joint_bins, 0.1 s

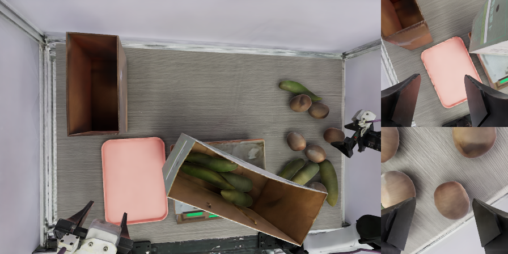R joints -31 129 119 -75 -29 -77, 415 -490 97, 31 39 -87, 74 -67 -4, 83. L joints 7 78 114 -79 23 20, 283 290 381, 71 -29 -64, -38 -93 0, 65. Camera 455 204 852, -1 -17 -99, 0 -99 17

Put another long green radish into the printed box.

126 118 114 133 131 134 242 128 128 128 128 128 128 189
